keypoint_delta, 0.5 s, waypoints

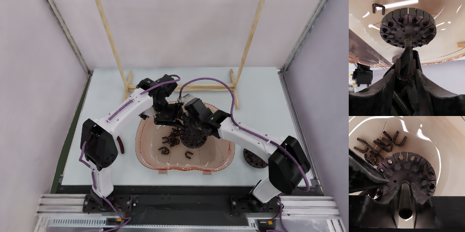R 50 837 453, -30 79 54, 85 -4 53, 15. L 2 787 448, 33 94 -4, 21 -3 98, 31. Camera 976, -3 85 52, 100 4 0

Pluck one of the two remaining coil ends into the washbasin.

R501485497502493510477495495 L497512503495501463507498523
